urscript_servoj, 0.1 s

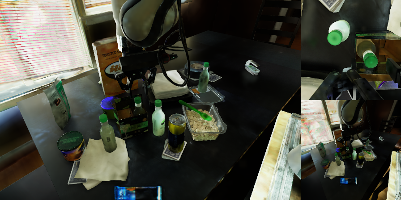R joints 9 17 2 -124 -2 140 46, 549 103 193, -2 -1 -100, 54 84 -2, 52. Camera 178 490 560, 51 -62 -60, -79 -61 -4
servoj([0.1605, 0.2981, 0.0265, -2.1716, -0.0282, 2.4520, 0.7955])
rq_move(102)

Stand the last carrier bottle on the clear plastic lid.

servoj([0.1652, 0.3346, 0.0208, -2.1786, -0.0295, 2.5161, 0.8230])
